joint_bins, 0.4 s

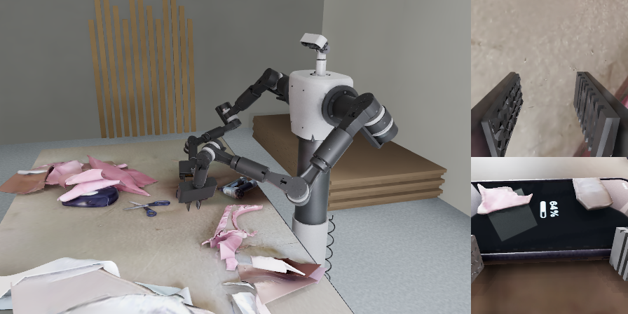R joints -63 48 48 -82 101 54 -73, 533 -248 23, 20 78 -59, 97 -25 0, 80. L joints -135 -84 139 -76 -54 81 37, 634 146 115, 5 -46 -88, -99 -11 0, 35. Camera 985 1618 874, -32 -88 -34, -94 34 0

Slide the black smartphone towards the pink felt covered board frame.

133 137 124 131 120 126 135 255 128 128 128 128 128 128 128 108
